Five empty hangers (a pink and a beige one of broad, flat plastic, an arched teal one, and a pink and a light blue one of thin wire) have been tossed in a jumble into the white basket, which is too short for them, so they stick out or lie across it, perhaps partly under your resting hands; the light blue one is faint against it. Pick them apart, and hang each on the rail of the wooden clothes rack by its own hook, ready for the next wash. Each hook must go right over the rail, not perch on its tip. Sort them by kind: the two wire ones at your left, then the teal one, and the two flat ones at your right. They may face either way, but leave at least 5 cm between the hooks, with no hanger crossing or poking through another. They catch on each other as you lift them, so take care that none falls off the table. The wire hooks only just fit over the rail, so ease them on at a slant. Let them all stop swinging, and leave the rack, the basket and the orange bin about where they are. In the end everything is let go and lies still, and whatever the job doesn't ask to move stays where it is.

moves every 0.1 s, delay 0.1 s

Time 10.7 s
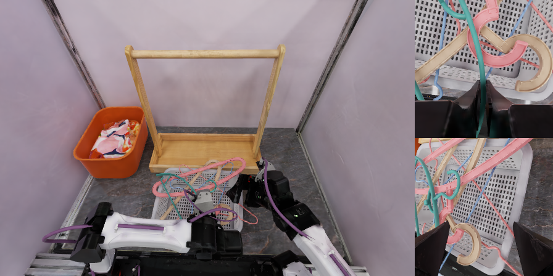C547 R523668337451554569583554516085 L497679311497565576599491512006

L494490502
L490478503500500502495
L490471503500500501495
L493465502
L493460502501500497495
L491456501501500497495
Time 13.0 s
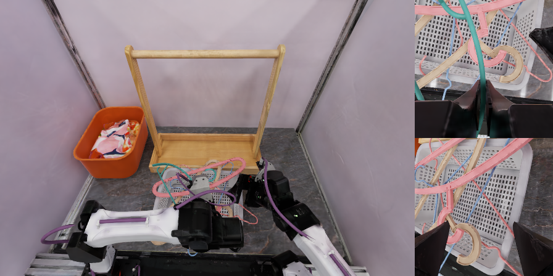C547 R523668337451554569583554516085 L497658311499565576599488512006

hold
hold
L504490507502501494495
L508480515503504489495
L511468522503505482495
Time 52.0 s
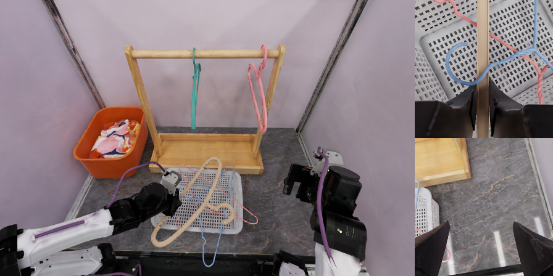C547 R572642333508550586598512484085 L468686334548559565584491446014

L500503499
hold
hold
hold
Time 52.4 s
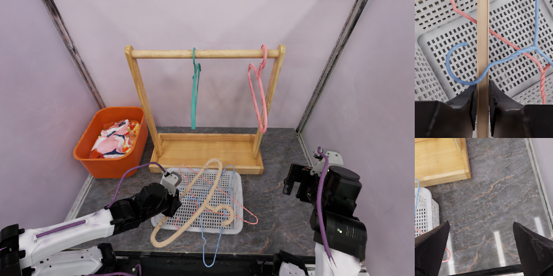C547 R572642333508550586598512484085 L468687334549559564583491445014

hold
L496501501500501501490
L491502501
L487503502
L486502502499502501490
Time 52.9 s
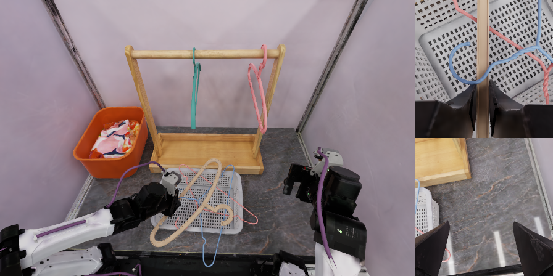C547 R572642333509550586598512484085 L466688335548561564583491445014

L487499502
L487498502
L486500501
L486500501
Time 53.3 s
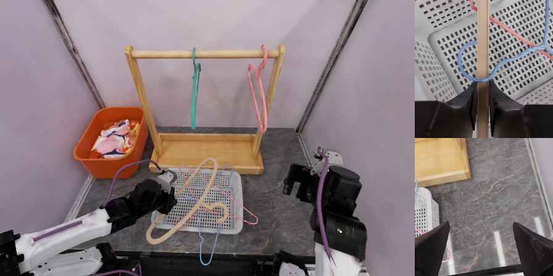C547 R572642333509550586598512484085 L462688337549560564583491445014

L486501501
L486501500
L486501499
L486499499499502500490
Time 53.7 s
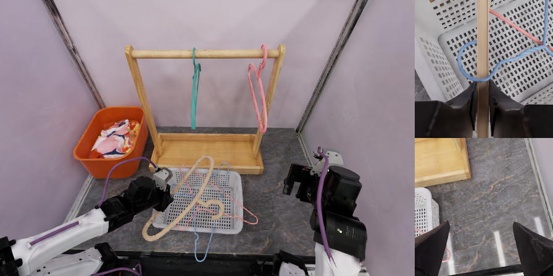C547 R572642333509550586598512484085 L458687339549559564583490446014

L486494500
L487489500499501500490
L489482497498501501490
L492474495497501502490
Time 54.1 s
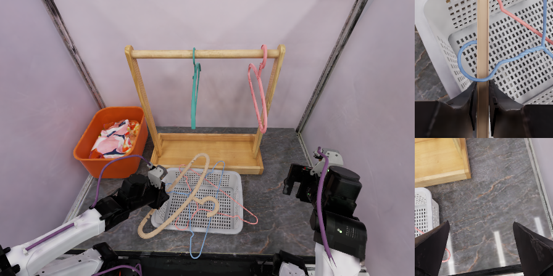C547 R572642333509550586598512484085 L453687341548560564584490447014

L495458498499501500490
L496448502
L496452503502500499490
L497460502502500499490
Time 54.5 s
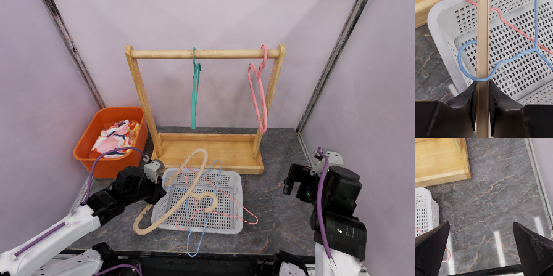C547 R572642333509550586598512484085 L452674343548558565584490447014

L497477498
L497487496
L498490496
L500489497
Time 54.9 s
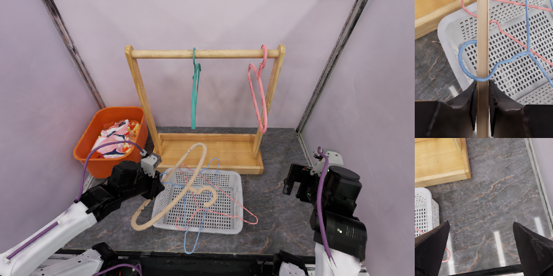C547 R572642333509550586598512484085 L452671343547559565584491447014

L500488498
L501487498
L501488499
L500492499
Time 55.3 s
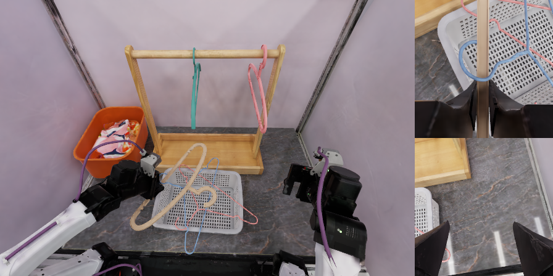C547 R572642333509550586598512484085 L452669343548559565584490447014

L500496499
hold
hold
hold
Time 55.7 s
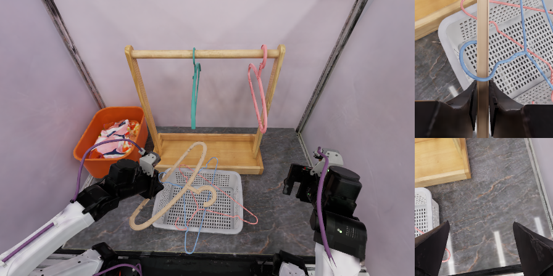C547 R572642333509550586598512484085 L452668342548558565584490447014

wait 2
L504509503502499498490
L508518506504497496490
L509533505504497496490
L507546503502496497490
L508547499500495499490
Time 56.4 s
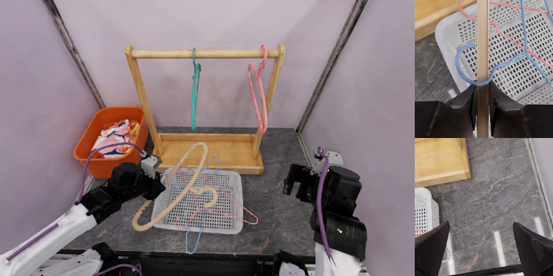C547 R572642333509550586598512484085 L453676342549557566583490446013

L509543498500495499490
L516524498501495498490
L520511498501494498490
L515502500502494497490
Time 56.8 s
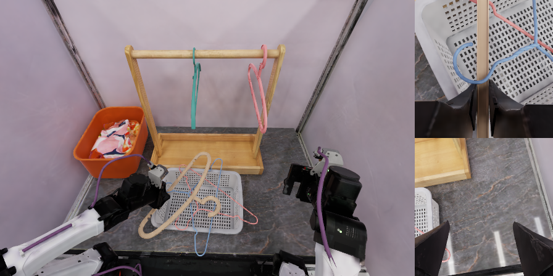C547 R572642333509550586598512484085 L458684340549558565583490445013

L514500500501494497490
L512499501501494497490
L510500501501494498490
L511500499501496499490
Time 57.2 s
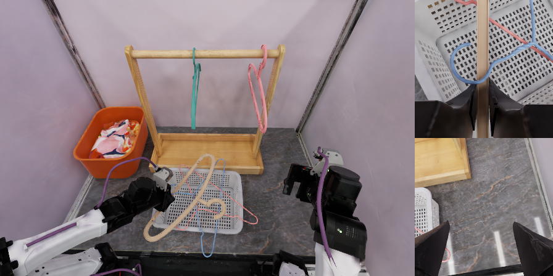C547 R572642333509550586598512484085 L462685337550558565583490445013

L509499500501496499490
L509499500501497499490
L507500501501497499490
L506501501500497499490
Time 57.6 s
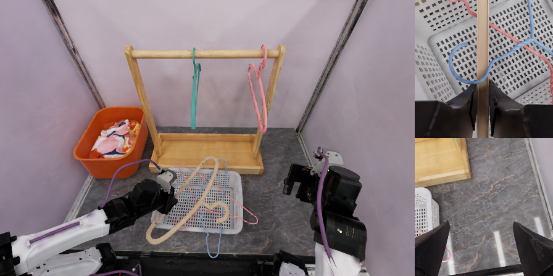C547 R572642333509550586598512484085 L464686336550559564583490444013

L506502500500497500490
L506503499500498500490
L505503499
L503502501500497500490
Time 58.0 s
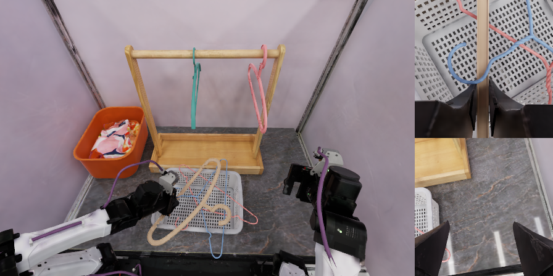C547 R572642333509550586598512484085 L465686335550560563582491443013

L501501502500496500490
L501501503500496500490
L500500503500496499490
L500501502500496500490
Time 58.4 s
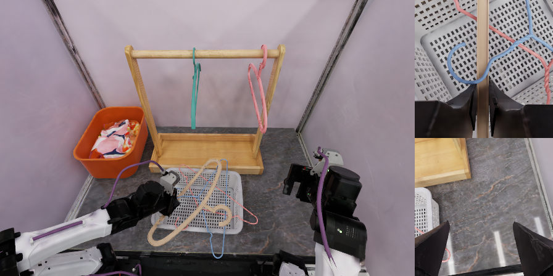C547 R572642333509550586598512484085 L466686335550560563582491443013

L500501502500497500490
hold
hold
L500498501
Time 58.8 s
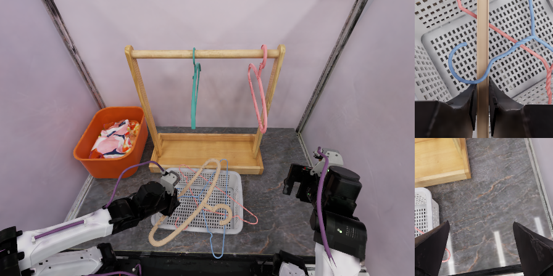C547 R572642333509550586598512484085 L466687335548560564583491445013

hold
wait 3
L498501501501502500490
L494504503501505500490
L491504505502505500490
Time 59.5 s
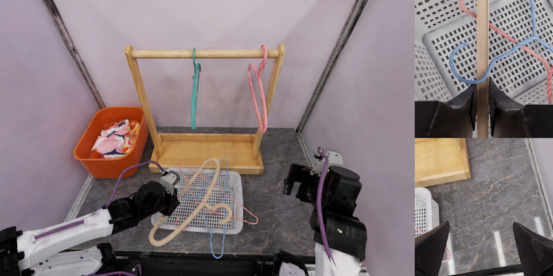C547 R572642333509550586598512484085 L466687335548560564584491446013

L489505505502505501490
L488508503501506502490
L488512500500506503490
L486514500500506503490
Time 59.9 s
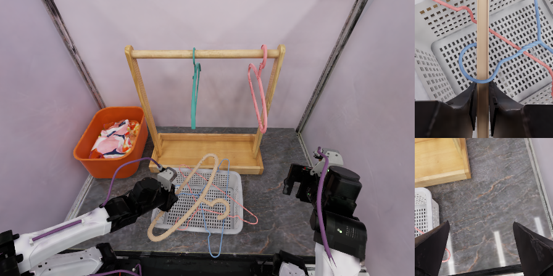C547 R572642333509550586598512484085 L463685339549557566583491445013

L486515499500506503490
L486514500500506503490
L486513501500506503490
L486511500499506503490
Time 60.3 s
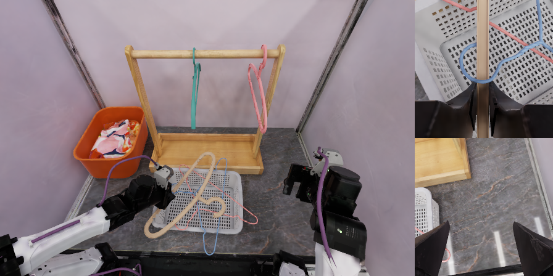C547 R572642333509550586598512484085 L459685342549557566583493445013

L485509499498506504490
L486504496497506504490
L486500493496505504490
L489490491496505504490
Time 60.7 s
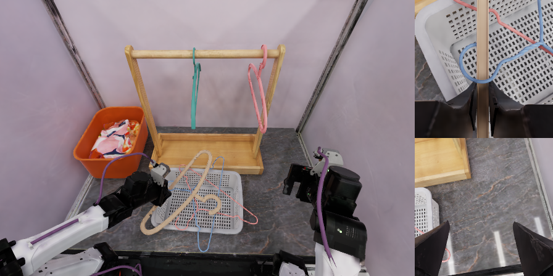C547 R572642333509550586598512484085 L455685344548558566583494444013

L492480491496505503490
L495469494498504502490
L495465496498503501490
L496469497499502501490
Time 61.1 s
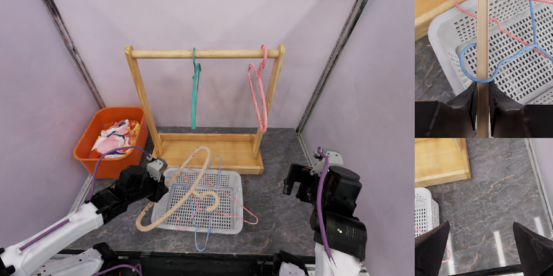C547 R572642333509550586598512484085 L455674345549556566583494444013

L496475498499502501490
L496490495497502502490
L495501493496502503490
L495509493496502503490
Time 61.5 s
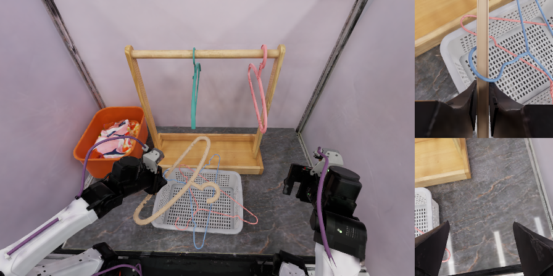C547 R572642333509550586598512484085 L455665346550554568583494444013

L496510493496502503490
L496509495497502502490
L496508495497502502490
L497507495497502502490
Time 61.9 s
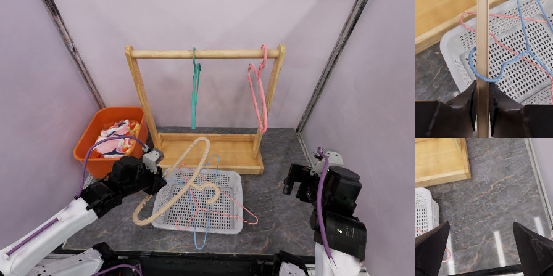C547 R572642333509550586598512484085 L454666346549556567583494445013

L499506496498503501490
L500504496
L501503498
L501503498
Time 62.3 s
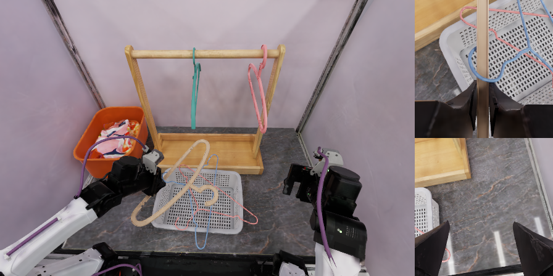C547 R572642333509550586598512484085 L453667345550557565582494443013

L500503499
L500503499
L500503499
L500503500
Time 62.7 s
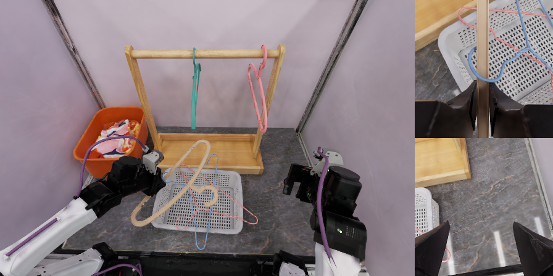C547 R572642333509550586598512484085 L454667345550557565581494442013

L500502500
hold
hold
hold
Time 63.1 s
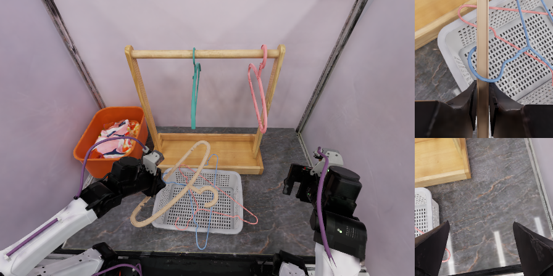C547 R572642333509550586598512484085 L453668344550557565581494442013

hold
L503510503502498499490
L506519506504497497490
L506531506504496497490
L507533507504496496490
L507530506504495496490
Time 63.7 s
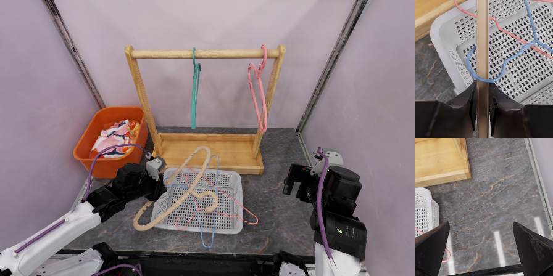C547 R572642333509550586598512484085 L454679343549559564582494443013

L507528505503494496490
L506520505502495497490
L509511500500494498490
L511506493497494500490
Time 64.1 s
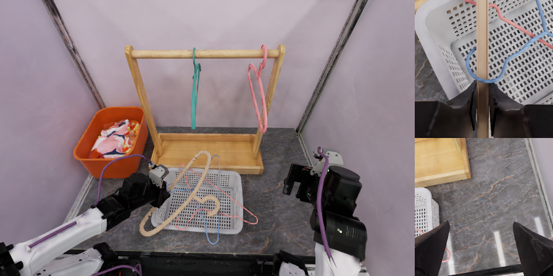C547 R572642333509550586598512484085 L456686343550556567583493444014

L514503489496495500490
L512502490496495500490
L506501495496494501490
L505499497497494501490
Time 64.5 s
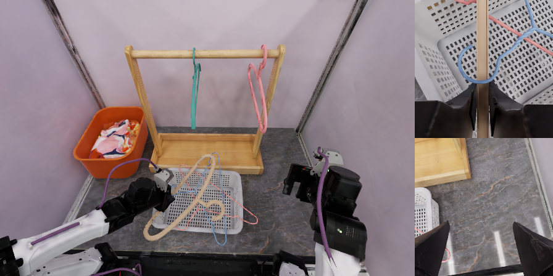C547 R572642333509550586598512484085 L460688339550557565582492444014

L506497498498495500490
L507495498498496500490
L506493500499497499490
L506493501499497500490
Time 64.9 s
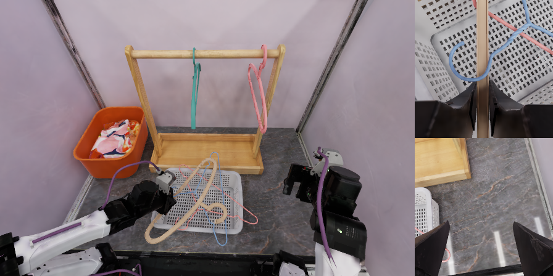C547 R572642333509550586598512484085 L462688337549559564583492444014

L507494500
L508494499499498500490
L506494500
L503494502
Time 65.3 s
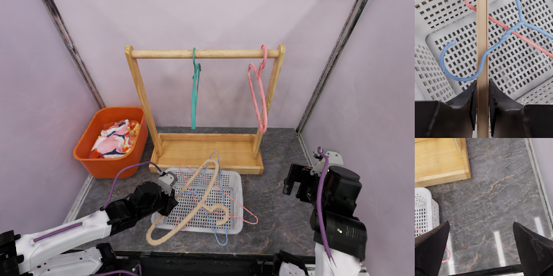C547 R572642333509550586598512484085 L464688336550559564582491443014

L502494503
L502494503
L501494503
L500495503
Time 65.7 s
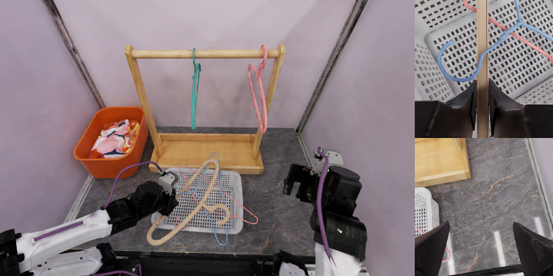C547 R572642333509550586598512484085 L464688336549560563583491445014

L500496503
L500497502
L500498502
L501498501
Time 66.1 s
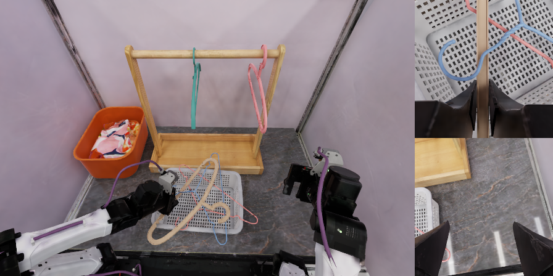C547 R572642333509550586598512484085 L464687336548560564584491446014

L501498501
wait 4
R491505508500498506460
R482511515500496511460
R472518522499494516460
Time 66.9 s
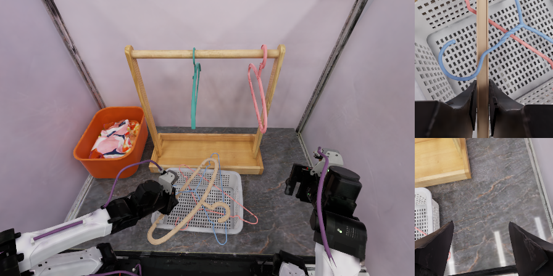C547 R571642334507549587598514484047 L464687336548560564584491446014

R465524527497492519479
R472518522498494516484
R471516522498494515494
R468515522499494516500
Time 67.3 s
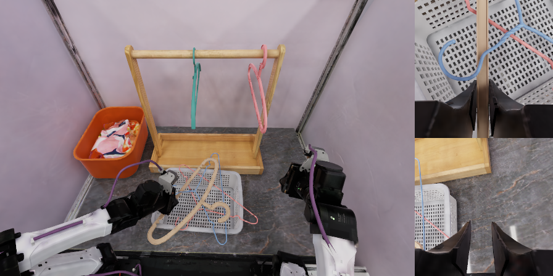C547 R563649340493554584596527490027 L464687336548560564584491446014

R463518523498493516500
R459521523497492518500
R459521523496492518500
R459519522497492518500
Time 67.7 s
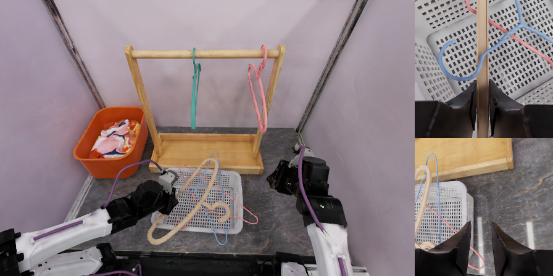C547 R552656346478556580591541496027 L464687336548560564584491446014

R457518521497492518500
R455517519497492517500
R454516518497492517500
R454517517496492517500
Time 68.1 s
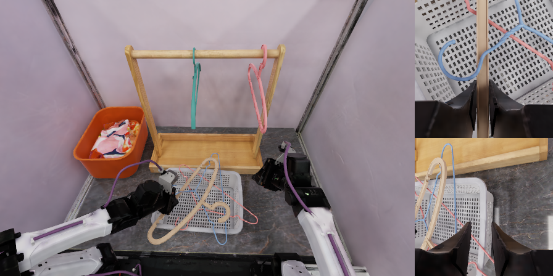C547 R539664351464556574585553501027 L464687336548559565584491446014

R457518514496492516500
R461516512496493515500
R470510508498495512500
R475508507498496510500
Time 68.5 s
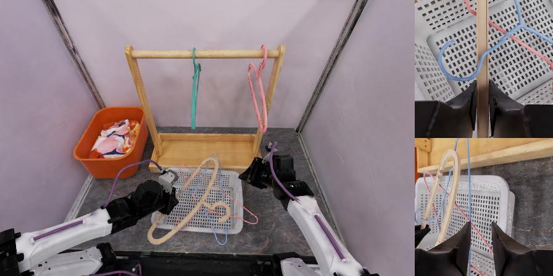C547 R529670355452556568577564502027 L464687336548559565584491446014

R479508505498496508500
R480510503497495506500
R482512501496496505500
R484511500497496505500
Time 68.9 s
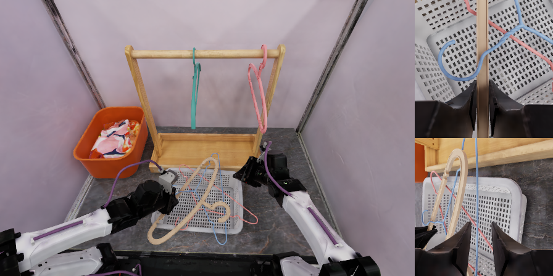C547 R524672357448554566574567503027 L464687336548559565584491446014

R487507499498497504500
R489508499498497503500
R489508499498497503500
R488509499497497503500
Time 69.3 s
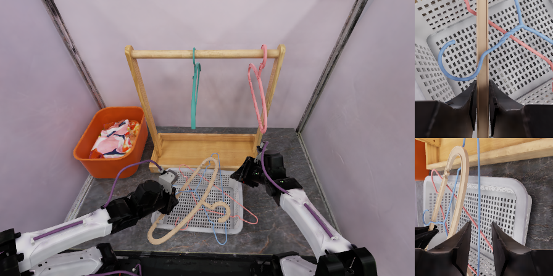C547 R522673358446554564572569503027 L464687336548559565584491446014

R488510499497497503500
R489509498497497503500
R491506498498497502500
R493505497498498502500
